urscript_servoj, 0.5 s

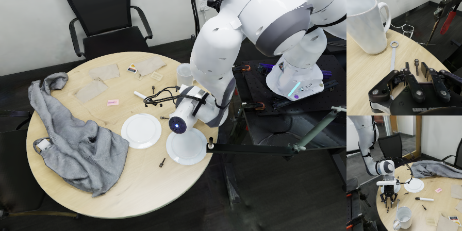R joints 25 58 -14 -123 -29 136 -12, 318 -72 33, -44 -64 -62, -81 58 -2, 35. Camera 546 524 925, -9 -53 -85, -99 16 0
servoj([0.4449, 1.0090, -0.2481, -2.1392, -0.4993, 2.3662, -0.2142])
rq_move(155)

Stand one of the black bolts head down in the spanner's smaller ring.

servoj([0.4296, 0.9953, -0.2333, -2.1459, -0.4838, 2.3386, -0.2320])
rq_move(156)
